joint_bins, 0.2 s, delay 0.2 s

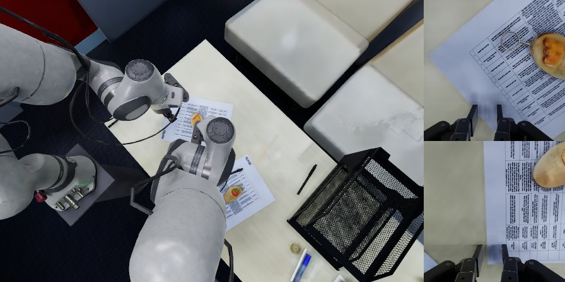R joints 38 23 -7 -134 6 158 -96, 452 -50 24, 3 1 -100, 86 51 4, 28. L joints -12 14 -2 -149 -4 163 -4, 417 203 24, -1 -3 -100, -12 -99 3, 29. Camera 340 -113 852, 14 12 -98, 67 -75 0

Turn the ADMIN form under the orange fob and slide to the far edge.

128 128 128 128 128 128 128 81 118 124 133 120 127 134 97 82
